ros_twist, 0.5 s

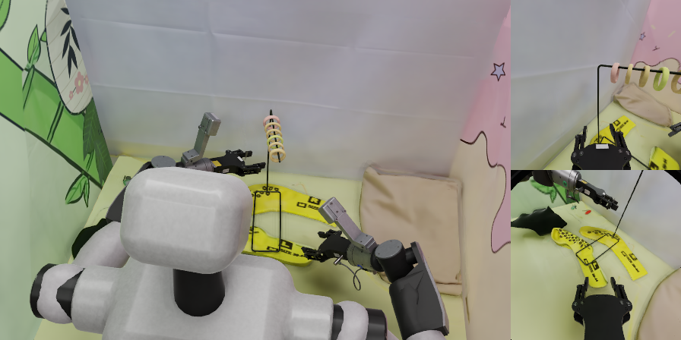R 396 -166 92, 47 62 -62, 80 -59 1, 53. L 596 18 144, 59 -74 -32, -74 -66 15, 56. Camera -360 -133 1241, 64 10 -76, 15 -99 0

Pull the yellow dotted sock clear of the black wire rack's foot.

right_twist: {linear: {x: -0.024, y: 0.021, z: -0.026}, angular: {x: 0.00, y: 0.02, z: 0.25}}
right_gripper: {position: 0.052}
left_twist: {linear: {x: 0.004, y: -0.003, z: -0.001}, angular: {x: -0.01, y: -0.01, z: -0.02}}
left_gripper: {position: 0.055}
